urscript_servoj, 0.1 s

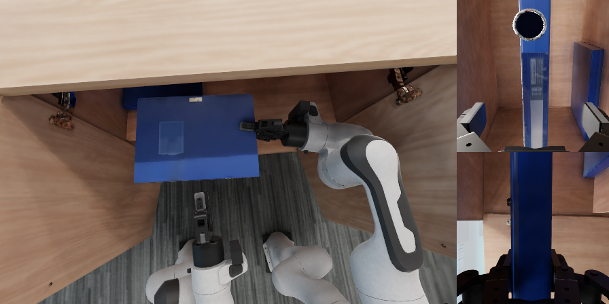R joints 22 -20 -20 -117 86 105 -54, 502 -34 686, 18 98 1, 2 0 -100, 27. L joints 11 -81 -30 -158 -8 169 24, 332 96 686, 100 7 0, 0 2 -100, 85. Camera 338 31 1148, 21 -2 -98, -7 -100 1
servoj([0.3795, -0.3454, -0.3419, -2.0364, 1.4995, 1.8283, -0.9510]) # right
rq_move(174) # right
servoj([0.1885, -1.4209, -0.5249, -2.7514, -0.1392, 2.9462, 0.4225]) # left
rq_move(1) # left

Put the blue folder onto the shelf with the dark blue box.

servoj([0.3818, -0.3173, -0.3436, -2.0066, 1.5002, 1.8219, -0.9259]) # right
rq_move(255) # right
servoj([0.1752, -1.4628, -0.5184, -2.7654, -0.1456, 2.9111, 0.4133]) # left
